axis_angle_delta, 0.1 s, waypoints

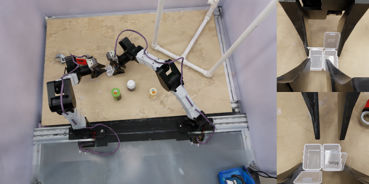R 363 154 23, -30 85 -44, 94 33 -1, 55. L 359 195 63, 33 -91 -25, -94 -34 3, 24. Camera -123 19 1215, 27 -1 -96, -6 -100 -1

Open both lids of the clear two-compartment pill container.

right position: 0.0 0.0 0.0; rotation: -0.90 0.02 0.44 0.1; gripper: 4.8
left position: -0.6 -0.4 -0.6; rotation: -0.78 -0.39 -0.50 1.9; gripper: 2.4
